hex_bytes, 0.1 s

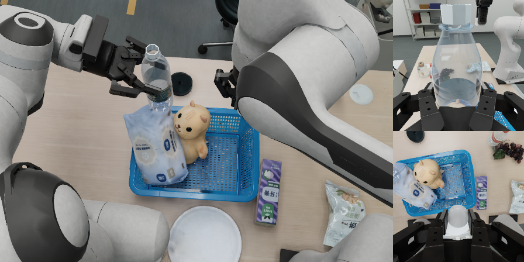R 97 611 309, 0 100 -1, 97 0 -22, 29. L -86 679 408, 92 35 -17, -18 0 -98, 55. Camera 1055, 0 92 38, 100 0 0

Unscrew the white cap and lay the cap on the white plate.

79A7F7896800800800FFF7D084E7578367FA7F0D06
